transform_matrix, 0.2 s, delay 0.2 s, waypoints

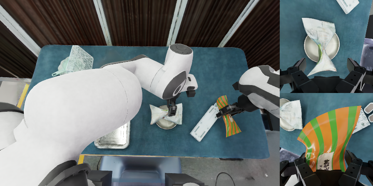R 370 -393 149, -19 29 -94, 21 -92 -33, 71. L 404 -136 138, -28 -3 -96, -96 -9 28, 85. Camera 198 -11 831, 36 2 -93, 3 -100 0
right matrix: 0.959 0.206 -0.193 0.370 0.256 -0.922 0.290 -0.393 -0.118 -0.328 -0.937 0.149; gripper: 0.071
left matrix: 0.097 -0.956 -0.277 0.404 -0.995 -0.091 -0.034 -0.136 0.007 0.279 -0.960 0.138; gripper: 0.085

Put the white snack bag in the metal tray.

right matrix: 0.957 0.189 -0.218 0.371 0.248 -0.925 0.288 -0.397 -0.148 -0.330 -0.932 0.143
left matrix: 0.113 -0.954 -0.277 0.410 -0.994 -0.108 -0.033 -0.135 0.002 0.279 -0.960 0.132
